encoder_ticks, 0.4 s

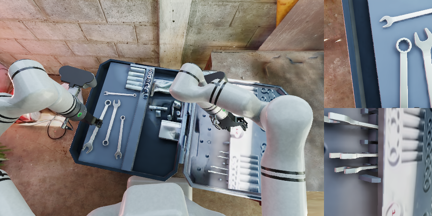R joints 96 80 -156 -65 -83 -117 246, 297 -275 81, -20 -64 -74, -8 -74 67, 50. L joints -60 -59 107 95 85 110 -217, 306 242 78, 0 1 -100, -29 -96 -1, 26. Camera 152 0 705, 33 -1 -94, 1 -100 1
3135,2960,269,1310,1108,715,4848,50,1369,1372,3267,3134,3017,3297,-418,26

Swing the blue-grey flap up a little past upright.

3167,3061,230,1482,1098,689,4793,50,1367,1378,3275,3135,3011,3289,-418,25
